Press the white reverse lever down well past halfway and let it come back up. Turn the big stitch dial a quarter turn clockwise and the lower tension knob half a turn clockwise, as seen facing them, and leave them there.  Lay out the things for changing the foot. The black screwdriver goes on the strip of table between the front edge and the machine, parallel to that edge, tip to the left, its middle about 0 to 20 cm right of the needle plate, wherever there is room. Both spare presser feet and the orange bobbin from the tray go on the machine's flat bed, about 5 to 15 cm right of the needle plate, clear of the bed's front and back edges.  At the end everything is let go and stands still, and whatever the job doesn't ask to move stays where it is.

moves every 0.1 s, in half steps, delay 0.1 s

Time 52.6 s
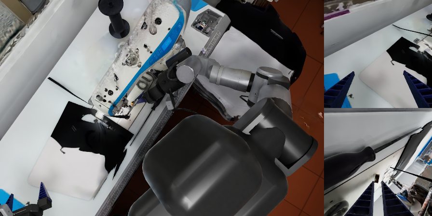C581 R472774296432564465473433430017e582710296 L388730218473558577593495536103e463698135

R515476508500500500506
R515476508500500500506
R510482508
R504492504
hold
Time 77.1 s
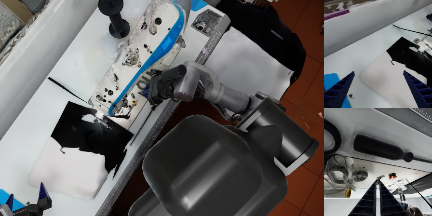C581 R480773305450586502486494401009e580719278 L388730218473558577593495536103e463698135

R494518500
R493518501
R494512500
R497506500
R496504501
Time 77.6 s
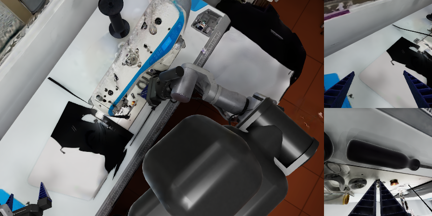C581 R478777305450587502486494401009e578719278 L388730218473558577593495536103e463698135

R497504500500500500514
R499500501500500500509e501496510
Re502496511
hold
hold
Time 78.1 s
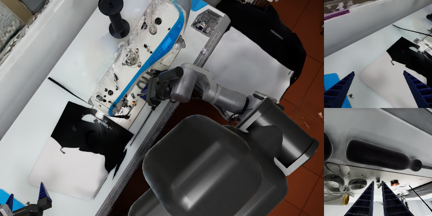C581 R478777305450587502486494401018e578719278 L388730218473558577593495536103e463698135

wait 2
R503492500
R506484500
R508476500
R511474501
R508484500
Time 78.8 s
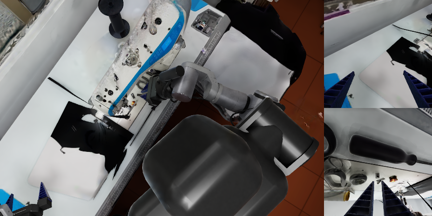C581 R479774305450587502486494401018e579719279 L388730218473558577593495536103e463698135

R508484500500500500518
R513478499501500499518
R508480500501500499510
R504492502
hold
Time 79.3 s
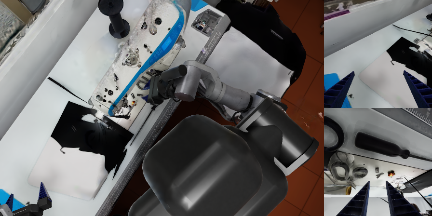C581 R481769304450587502486495401035e582718280 L388730218473558577593495536103e463698135

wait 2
R531490510499502501500e528492499
R597464523499504501500e588468496
R645442526e629444491
R617446513503498497500e605444491
R551474503e546472494
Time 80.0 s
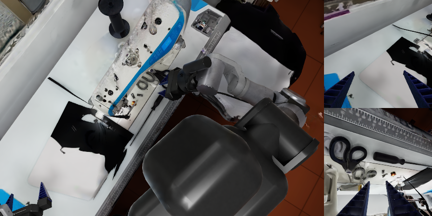C581 R500761308450587502485494401035e597712279 L388730218473558577593495536103e463698135

R510494499
hold
hold
hold
hold
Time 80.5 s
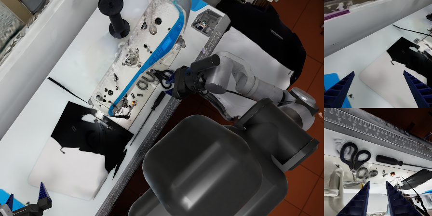C581 R504759308451587502486495401035e601709279 L388730218473558577593495536103e463698135

hold
hold
hold
hold
hold
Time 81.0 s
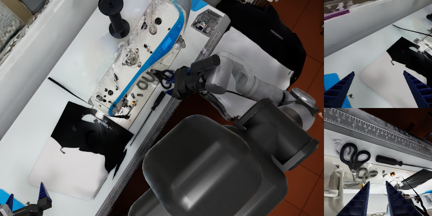C581 R504759308451587502486495401035e602709279 L388730218473558577593495536103e463698135

hold
hold
hold
hold
hold
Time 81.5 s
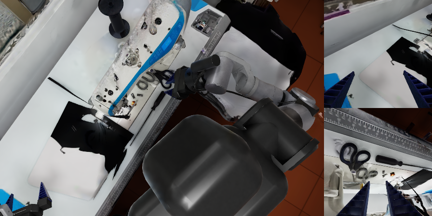C581 R504759308451587502486495401035e602709279 L388730218473558577593495536103e463698135

done
